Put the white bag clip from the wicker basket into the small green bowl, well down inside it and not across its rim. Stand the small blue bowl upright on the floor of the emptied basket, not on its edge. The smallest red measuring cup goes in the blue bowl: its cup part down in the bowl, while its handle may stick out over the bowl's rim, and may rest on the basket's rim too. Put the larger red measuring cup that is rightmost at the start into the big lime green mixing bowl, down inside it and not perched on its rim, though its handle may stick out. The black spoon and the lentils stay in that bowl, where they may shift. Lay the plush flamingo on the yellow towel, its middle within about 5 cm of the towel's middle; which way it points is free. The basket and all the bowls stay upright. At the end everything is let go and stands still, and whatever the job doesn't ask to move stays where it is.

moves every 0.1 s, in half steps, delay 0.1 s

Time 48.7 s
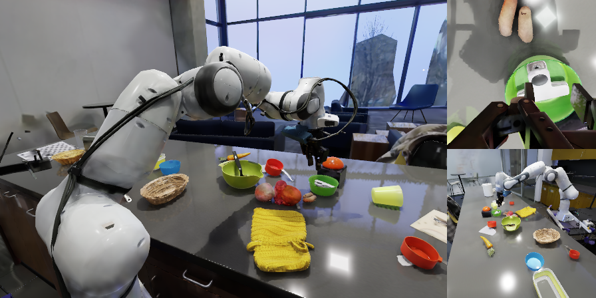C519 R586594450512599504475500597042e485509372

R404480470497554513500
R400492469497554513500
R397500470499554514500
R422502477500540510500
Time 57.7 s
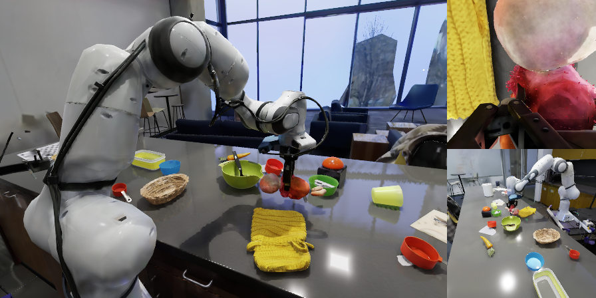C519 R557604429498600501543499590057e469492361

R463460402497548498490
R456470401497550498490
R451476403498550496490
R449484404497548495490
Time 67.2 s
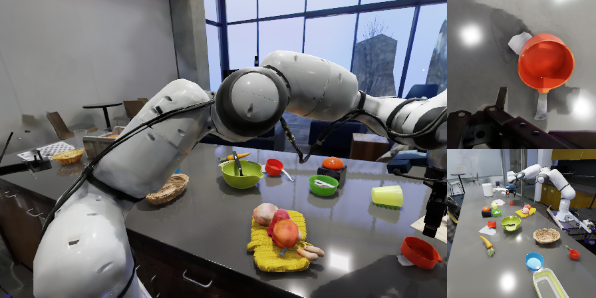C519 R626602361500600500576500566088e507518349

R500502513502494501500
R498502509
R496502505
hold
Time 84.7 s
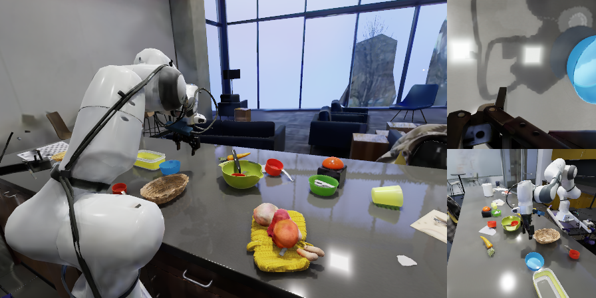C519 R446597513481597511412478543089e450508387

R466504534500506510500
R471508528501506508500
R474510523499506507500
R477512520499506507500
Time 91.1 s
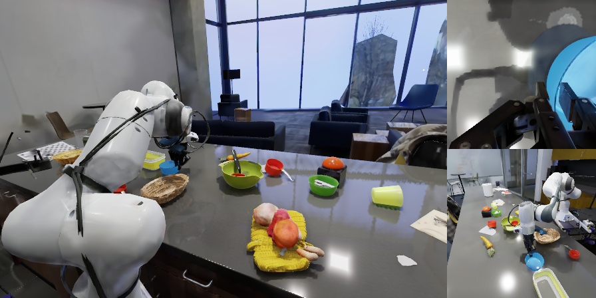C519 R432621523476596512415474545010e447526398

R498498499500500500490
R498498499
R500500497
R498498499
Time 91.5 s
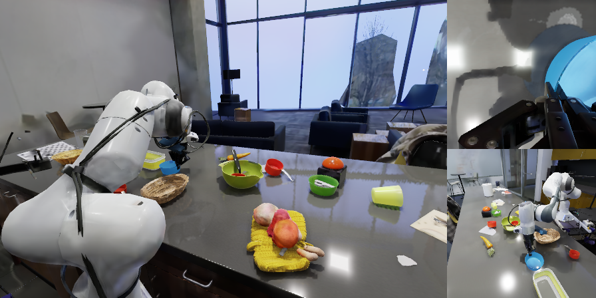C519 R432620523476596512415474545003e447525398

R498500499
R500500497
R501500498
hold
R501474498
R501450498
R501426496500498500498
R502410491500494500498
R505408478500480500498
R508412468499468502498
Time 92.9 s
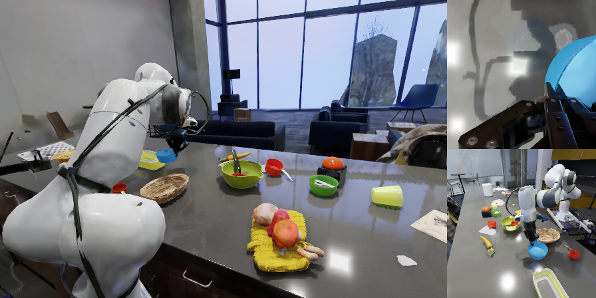C519 R433599516475597506406475525003e448515392

R512482410500442503498
R510488406499440504498
R510492403502440504498
R513494403502440504498
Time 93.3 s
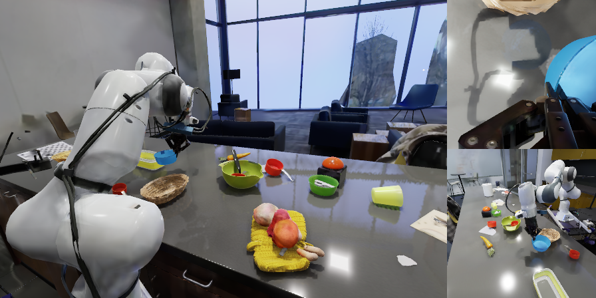C519 R436597505475597498403475499003e450508387

R513496403502440504498
R513494403502440504498
R511496405502440504498
R513498406503440502498
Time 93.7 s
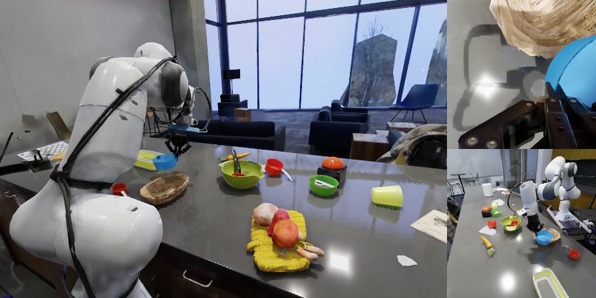C519 R438598492475596490407474473003e452502382

R512504407503442502498
R512508407503442502498
R512522413502450504498
R510536419505460504498
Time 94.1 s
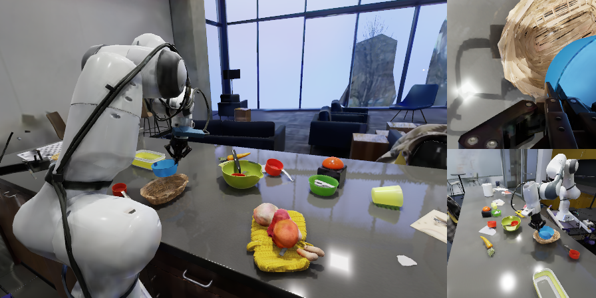C519 R440600479479596483417473451003e453497376

R506550444505472504498
R502556468508482503498
R499552489508488503498
R497534500508492503498
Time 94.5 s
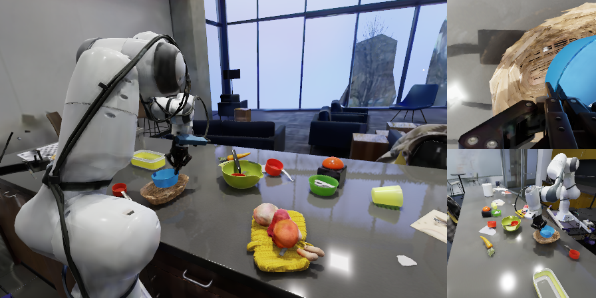C519 R442608471480596480422472444003e453495374

R497528510508494503498
R498526516509494505498
R498528519509494505498
R498528519508494503498
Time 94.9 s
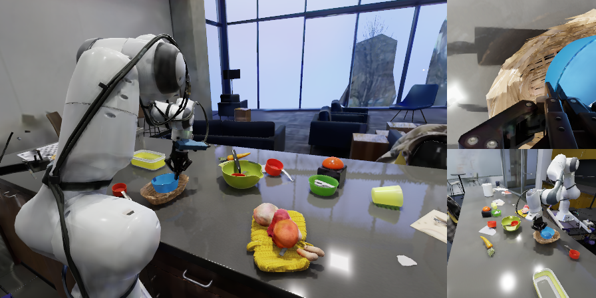C519 R442611469480596480422472443003e453495374

R497526520508494503498
R498526522508494503498
R495524522508494503498
R495522522508494503498
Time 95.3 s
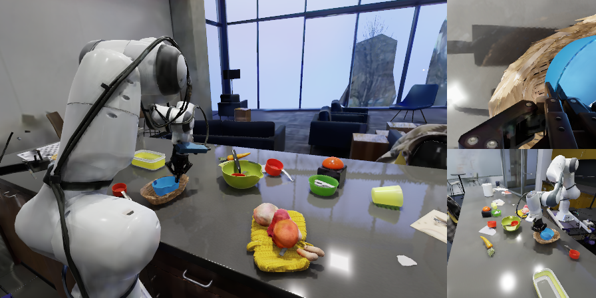C519 R442615469481596480422473443003e453496375

R495516522508494503498
R495512522506494505498
R495508522506494505498
R495506522509494505498
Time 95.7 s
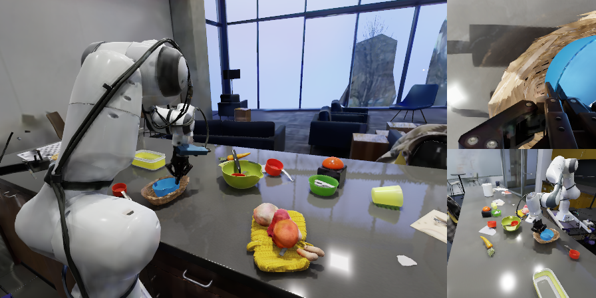C519 R442616469481596480422472443003e454496376

R495504522509494505498
R495504522509496505498
R495504516506496505498
R496502512
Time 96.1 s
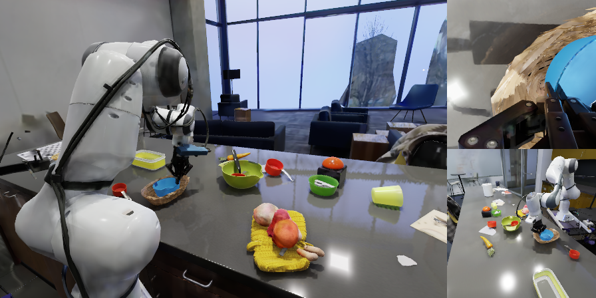C519 R442617471480596482424474441003e454497376

R497500508
R499498504
R498498503
R498498503
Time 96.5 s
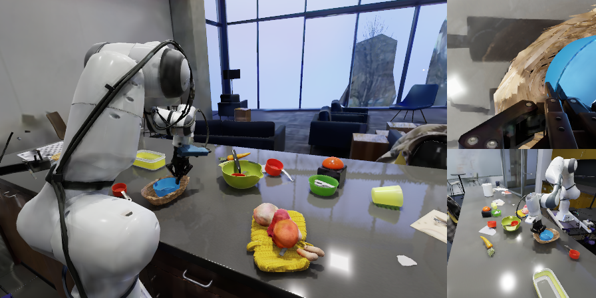C519 R442617471479596483425473440003e455497376

hold
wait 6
R498500499497502500540
R498498499497502500540
R498498499498500499540
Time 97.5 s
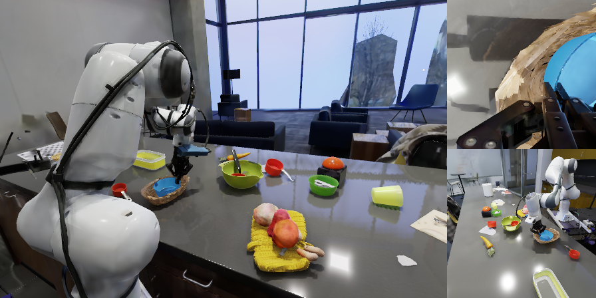C519 R441617472479596484425473440015e455497376

R500498497498500499540
R506476499498500499540
R510452503498500499540
R509426507500500500540
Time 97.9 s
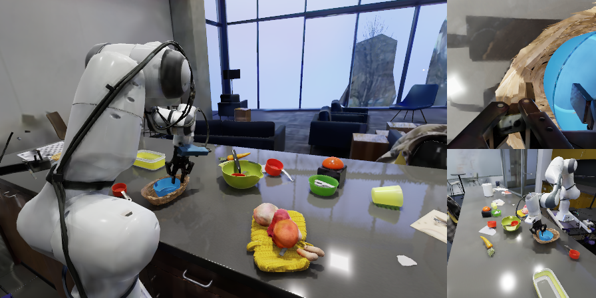C519 R441615473479596483425473440051e455497376

R508408509501500498533
R486408504505498497524
R466414498508496496515
R438436492511496496506
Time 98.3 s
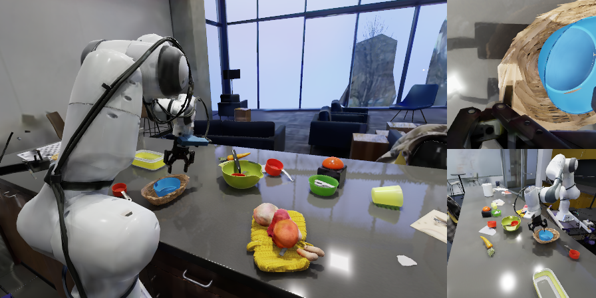C519 R441604476479597485425474439084e453495374

R423454485512494494500
R413476478512494494500
R412488476515496494500
R413496475518496494500
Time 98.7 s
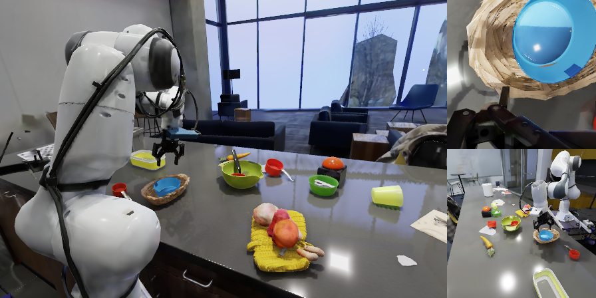C519 R427598476480597489428477434084e449492370

R416500474518496494500
R419500474518496494500
R421498474519496495500
R421498474519496495500
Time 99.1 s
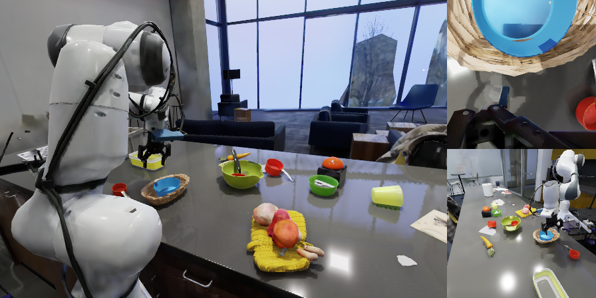C519 R413598475481598495431483430084e445489368

R421496474519496495500
R420496475519496495500
R420496475519496495500
R422498477519496495500
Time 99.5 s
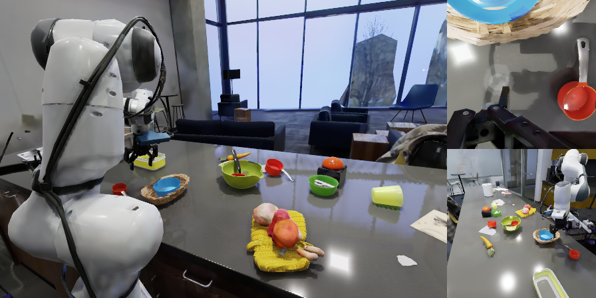C519 R399598473481598501433488427084e441488365

R423498478521496493500
R454498481516498492500
R460502483515498491500
R467502487513498493500
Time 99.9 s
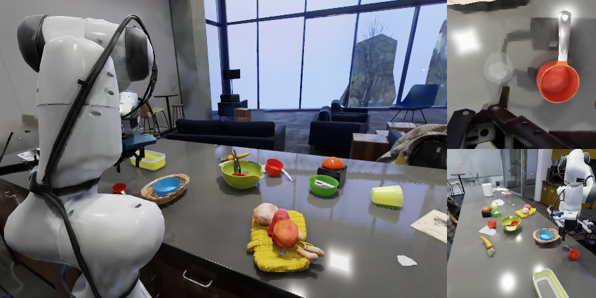C519 R387598471480598507435492425084e438487364

R467504490513498493500
R477502490512498494500
R482508491511498493500
R487510494509500495500
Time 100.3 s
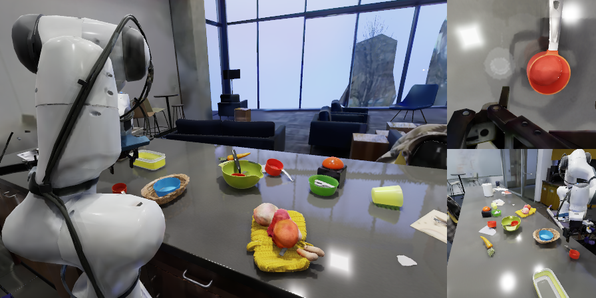C519 R381599470481598509436495424084e436487364

R488514496508500493500
R488514496507500495500
R487516497507500495500
R487516500508500496500
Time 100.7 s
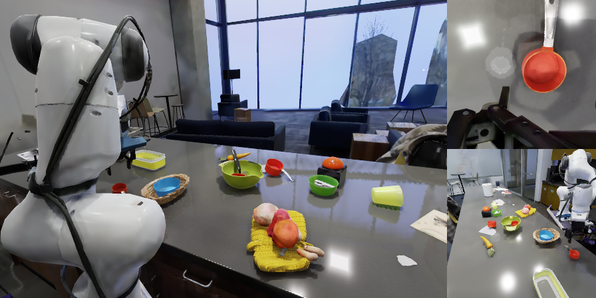C519 R378600470481598510436496423084e436487364

R487516500508500496500
R490514500508500496500
R496510499507500495500
R501508498507500495500
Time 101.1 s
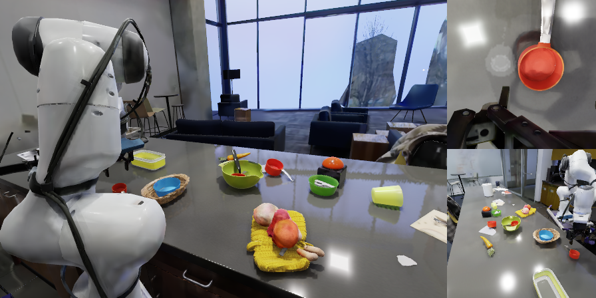C519 R376601470481598511436496423084e435488365

R503504500507500495500
R504504501505500497500
R504504501505500497500
R506504499
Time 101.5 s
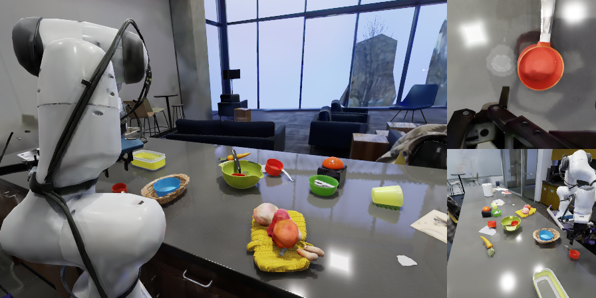C519 R376602470482598512436498423084e435488365

R504504498
R504502498
R504498498
R504496498
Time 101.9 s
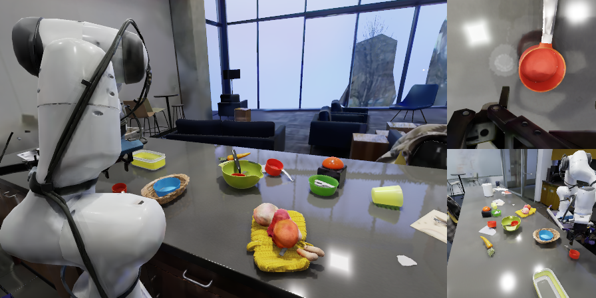C519 R376603470483598513436499423084e435488365

R504496498
R504496498
R504496498
R501496498
R501496498
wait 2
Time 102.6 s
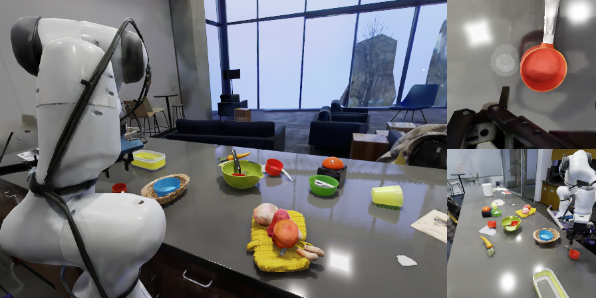C519 R376602470483598514436500423084e435488365

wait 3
R496526502
R489552507
R486574512
R481584518
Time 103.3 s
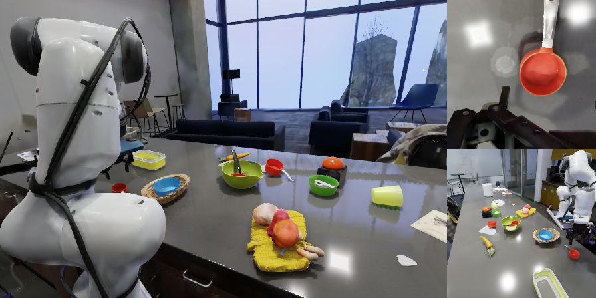C519 R377605469484598513436500423084e435489366

R481580521
R484558520
R485546522
R484536523
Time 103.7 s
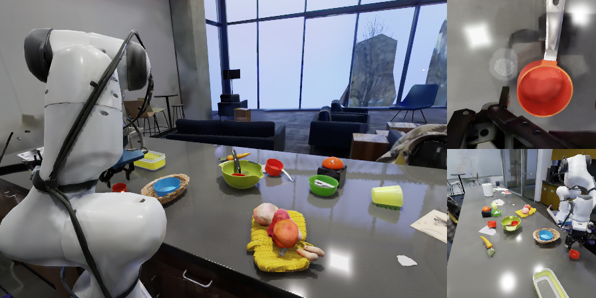C519 R376615469484598513436499423084e434492371

R483534525
R483532525
R483532525
R486530524
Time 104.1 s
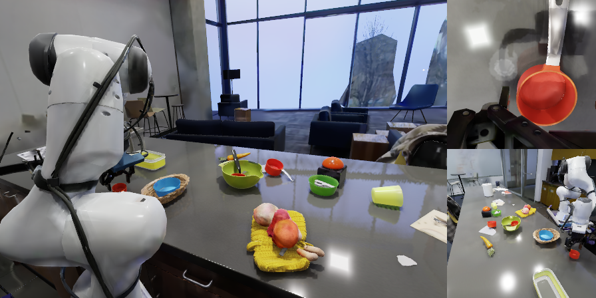C519 R375618470484598513436500423084e434494373

R486530524
R486530524
R484524523
R485518522
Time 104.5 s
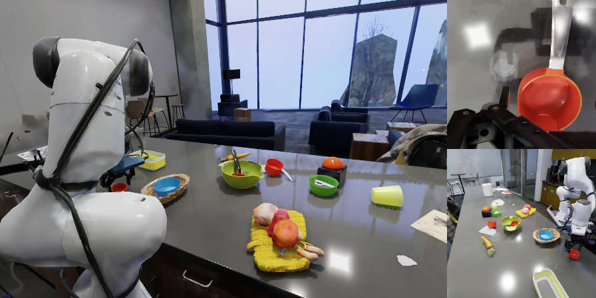C519 R375621470484598513436500423084e433495375

R487514520
R490512520
R490510520
R490510520
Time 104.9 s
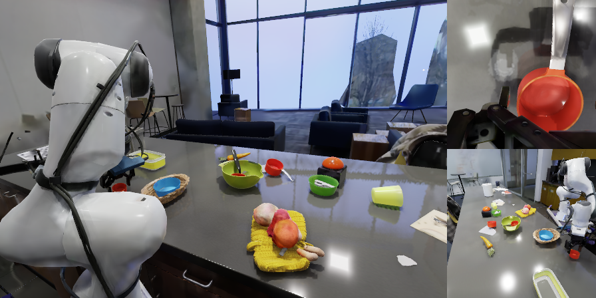C519 R374622471484598513436500423084e433496376

R489510517
R493510512
R495506506
hold
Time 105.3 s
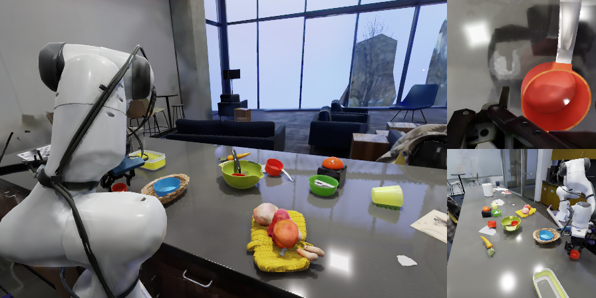C519 R373623473483598513436499423084e433497378

hold
R501496498
R502496497
R502496497
R502496497
R502496497
R502496497
R502496497
R502496497
R502496497
R502498497
R502498494
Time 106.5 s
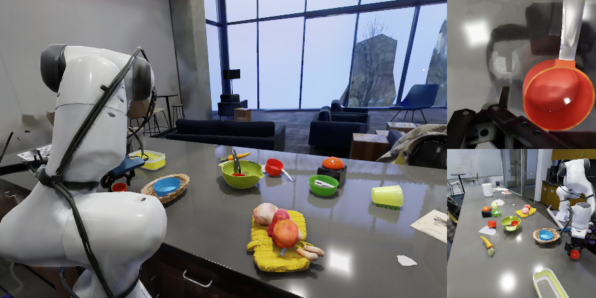C519 R373623474483598514436499423084e433498378

R502500494
R502500494
R502502494
R502502494
R502500494
hold
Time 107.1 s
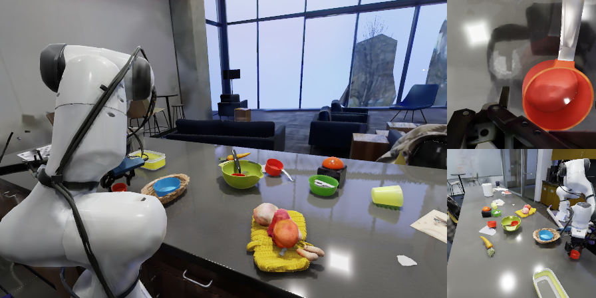C519 R373623473483598513436499423084e433498378

hold
hold
hold
hold
